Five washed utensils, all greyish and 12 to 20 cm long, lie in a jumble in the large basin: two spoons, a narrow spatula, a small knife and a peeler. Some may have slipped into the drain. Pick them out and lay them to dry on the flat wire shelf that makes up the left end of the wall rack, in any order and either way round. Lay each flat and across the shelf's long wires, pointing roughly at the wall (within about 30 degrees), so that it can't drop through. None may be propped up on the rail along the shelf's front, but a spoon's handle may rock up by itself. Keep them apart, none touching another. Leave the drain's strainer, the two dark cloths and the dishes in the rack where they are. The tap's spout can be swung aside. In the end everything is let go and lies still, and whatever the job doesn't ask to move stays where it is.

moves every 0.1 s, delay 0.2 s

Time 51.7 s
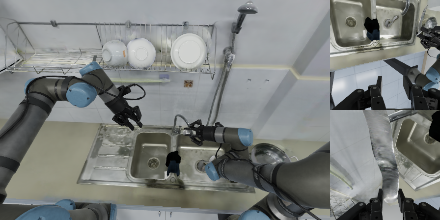C548 R525686381423547544506574433031 L469654363549585479586450498043

R442492495515501523490
R420494491520500530490
R426496491519501528490
R432496491517500526490
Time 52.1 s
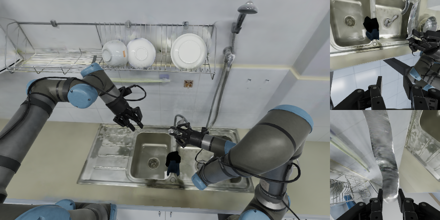C548 R504681379415516550484583446031 L470654363549584478586449498043

R453498494512500518490
R468499496508500512490
R487500499504500505490
R494501499
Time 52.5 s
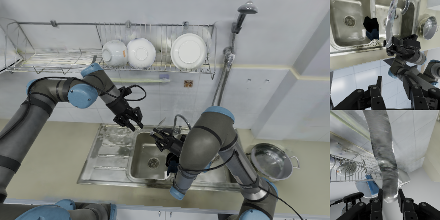C548 R482679376416481550459583463031 L470654363549584478586449498043

hold
hold
hold
hold
